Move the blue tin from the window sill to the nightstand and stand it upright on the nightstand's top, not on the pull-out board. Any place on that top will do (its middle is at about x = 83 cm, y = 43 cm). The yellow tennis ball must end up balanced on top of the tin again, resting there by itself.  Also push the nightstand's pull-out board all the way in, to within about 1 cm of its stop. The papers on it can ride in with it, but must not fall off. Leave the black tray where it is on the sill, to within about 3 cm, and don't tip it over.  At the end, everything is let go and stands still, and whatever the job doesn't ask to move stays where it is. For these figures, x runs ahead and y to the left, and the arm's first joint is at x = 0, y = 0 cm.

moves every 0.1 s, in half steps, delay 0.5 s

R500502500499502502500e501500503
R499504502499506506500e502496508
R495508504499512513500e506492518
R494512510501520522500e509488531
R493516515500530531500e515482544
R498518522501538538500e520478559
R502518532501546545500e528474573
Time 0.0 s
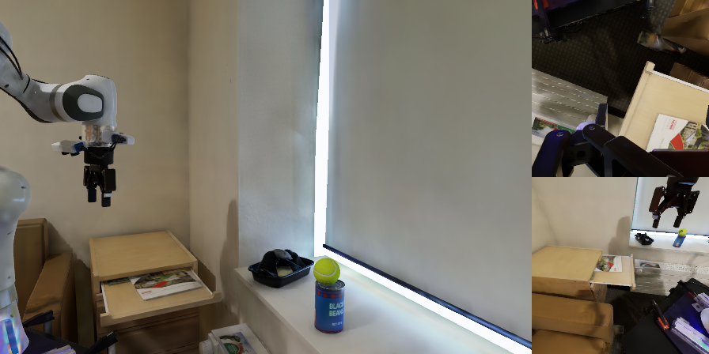C507 R384552503496600496427500569090e343452399

R508516540501554552500e538472584
R517514550503560558500e549472593
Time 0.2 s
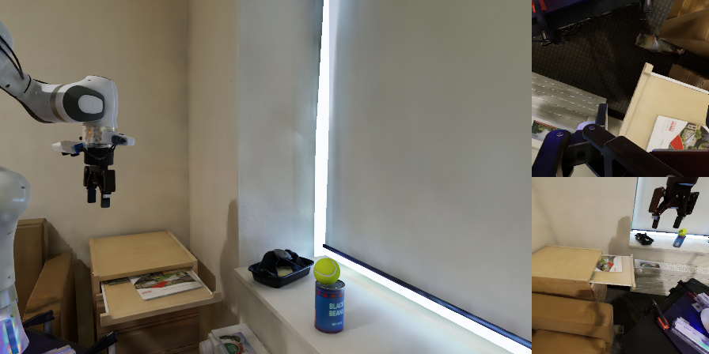C507 R383553503494600496429498570090e343452400

R526510558502566562500e559474599
R541506567505570566500e569478602
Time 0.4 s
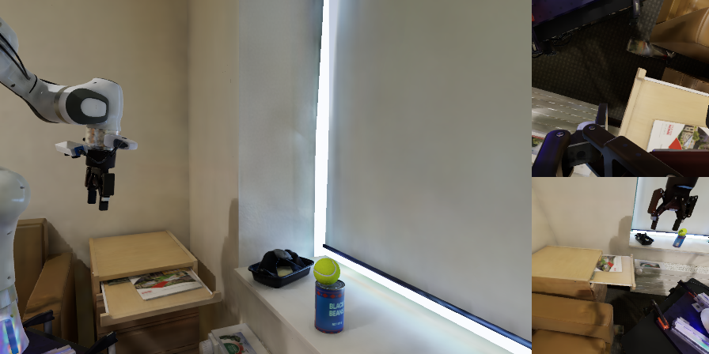C507 R382554503486599497434493575090e343451402

R560504574508574568500e580484604
R583504578511580567500e590490603
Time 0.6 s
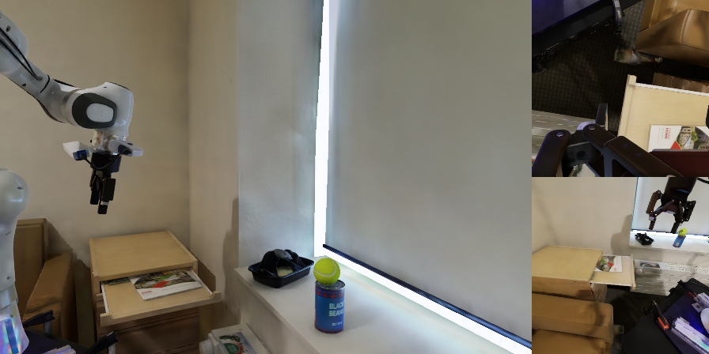C507 R382556505476597500444486582090e345450405

R609504578513584567500e599498599
R638506574516588566500e609506594
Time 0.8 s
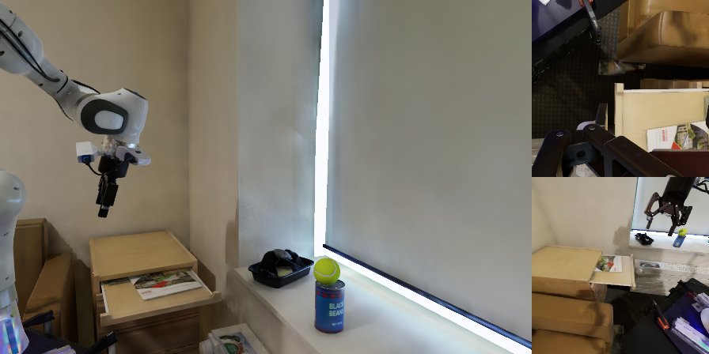C507 R383557508463593507460477589090e347448411

R667510564519592565500e618514588
R694516550521594562500e626522578
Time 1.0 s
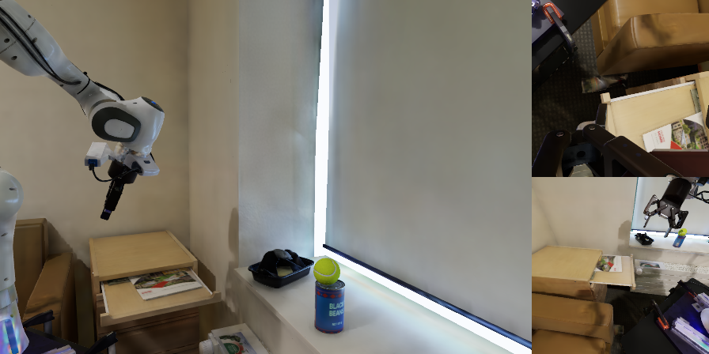C507 R385558513451585517481471594090e352446417

R718524529523596558500e629532569
R737534506525596552500e633540559
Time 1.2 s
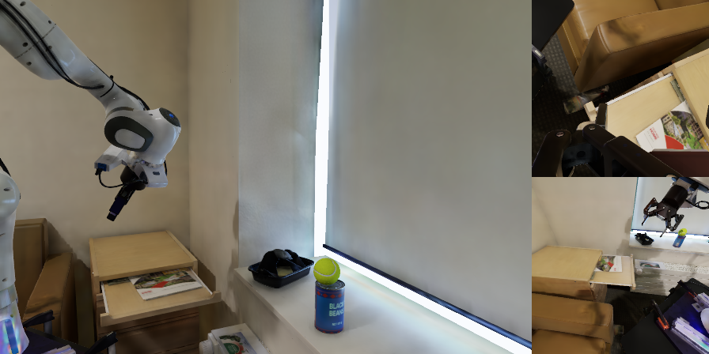C507 R393559519442573535513466593090e359446425

R749544478525596548500e633548547
R758552448525596543500e631554535
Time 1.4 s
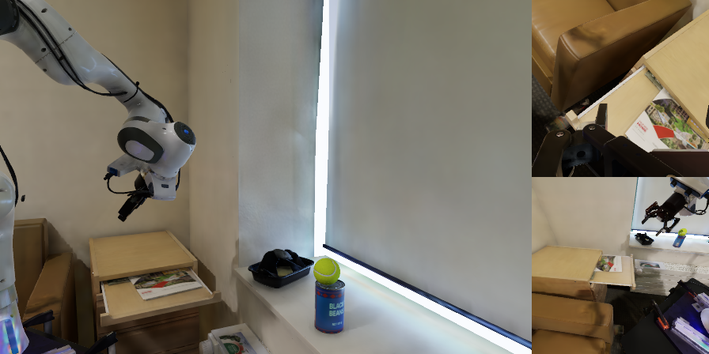C507 R400559523441565548533465588090e364446430

R757560419525594536500e628560524
R750568392524592531500e623564513
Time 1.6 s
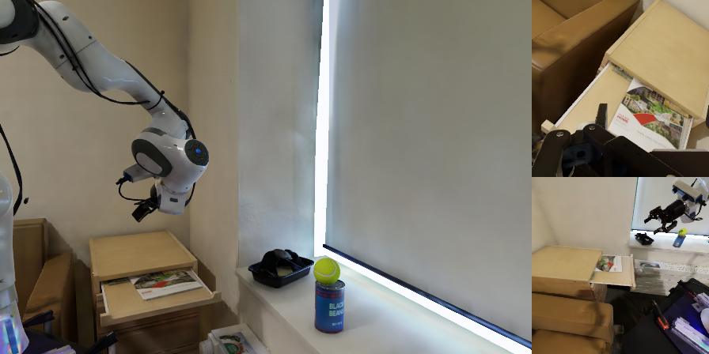C507 R419561527450551570565469569090e374447436

R737574367522590525500e615566504
R719576350522586522500e608568495
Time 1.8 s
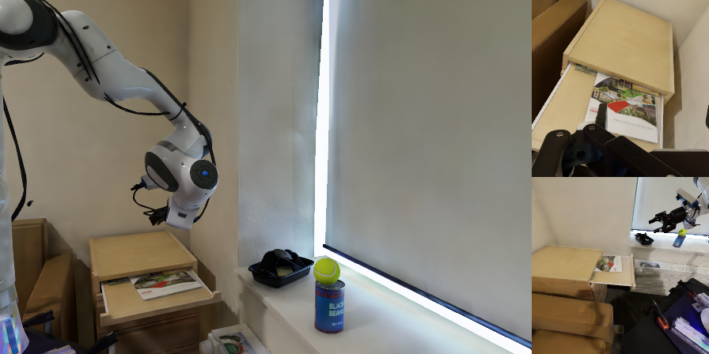C507 R437564526465542584584474548090e383450439

R697576336520580517500e598568489
R672574331518574513500e589566484
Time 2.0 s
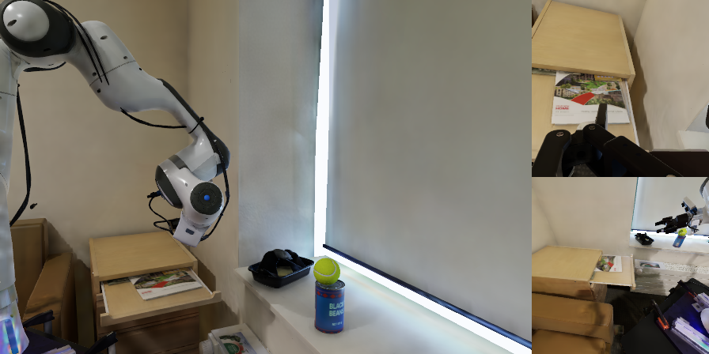C507 R451567522479536591593479530090e389453441

R648570332515566509500e577562481
R624562341512558507500e565558481
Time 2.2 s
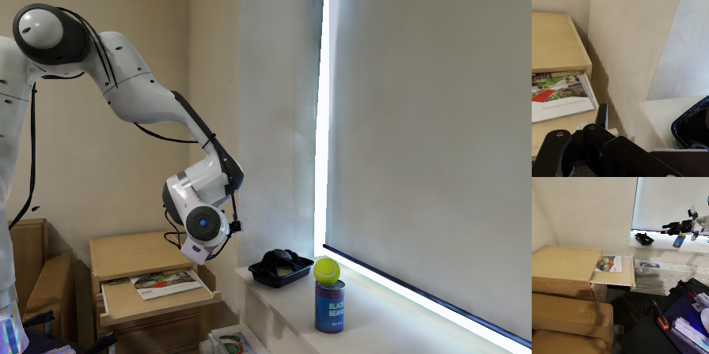C507 R469573513500531595599485505090e398457442

R600552357510550503500e555550482
R578540379508542502500e543542484
